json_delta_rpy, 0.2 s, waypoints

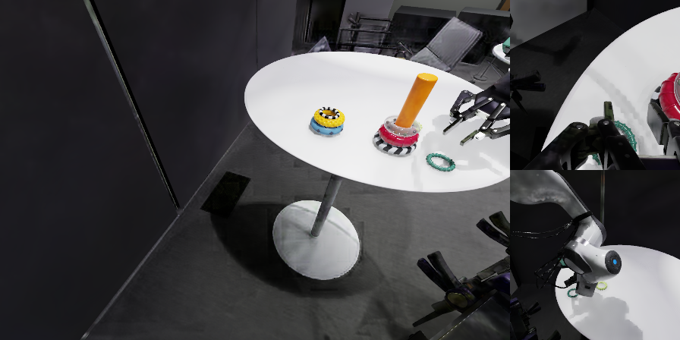R 445 -52 89, 2 77 -64, 100 -1 2, 38. Camera 272 544 403, 63 -30 -72, -43 -90 0

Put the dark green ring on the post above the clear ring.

{"arm": {"position": {"x": -3.1, "y": -5.7, "z": -34.7}, "rotation": {"roll": 0.0, "pitch": 1.5, "yaw": 0.5}, "grip": 0.90}}
